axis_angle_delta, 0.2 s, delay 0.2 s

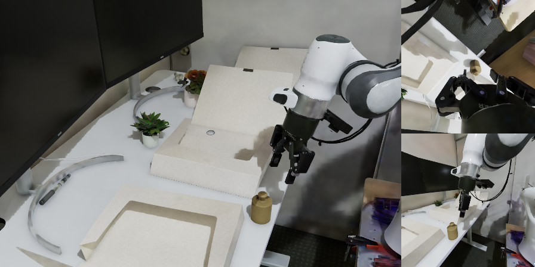R 361 192 129, 20 16 -97, -65 76 -1, 71. Camera 242 1088 745, 30 -81 -50, -94 -35 1

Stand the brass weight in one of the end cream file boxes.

position: 0.5 1.8 0.3; rotation: 0.50 -0.30 0.81 1.8; gripper: 7.2
